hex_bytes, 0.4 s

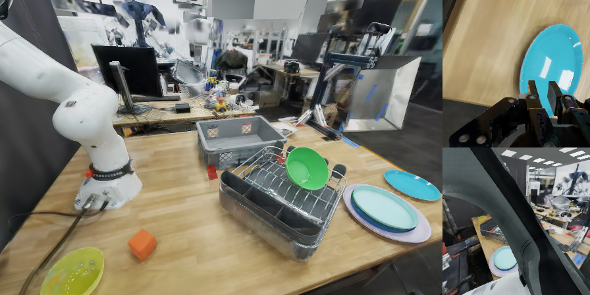R 871 455 452, -46 80 39, -53 -60 60, 18. Camera 536, 1 55 84, 100 -2 0

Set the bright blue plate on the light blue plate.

7CD7918367B77D37CECAA
